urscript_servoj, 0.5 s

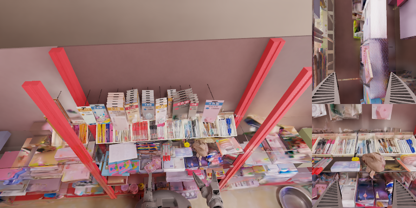R joints -143 3 9 -166 5 -23 7, 358 -255 326, 94 1 -35, 2 -100 0, 118. L joints 89 34 58 -104 57 51 29, 419 95 104, 98 -10 -18, -18 2 -98, 119. Camera -50 49 1421, 69 -2 -72, -5 -100 -2
servoj([-2.4950, 0.0578, 0.1520, -2.8946, 0.0816, -0.4087, 0.1220]) # right
rq_move(3) # right
servoj([1.5466, 0.5895, 1.0085, -1.8228, 0.9977, 0.8856, 0.5036]) # left
rq_move(2) # left

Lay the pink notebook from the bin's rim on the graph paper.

servoj([1.5258, 0.4417, 0.9939, -1.6658, 0.9716, 0.9017, 0.6102]) # left
rq_move(90) # left
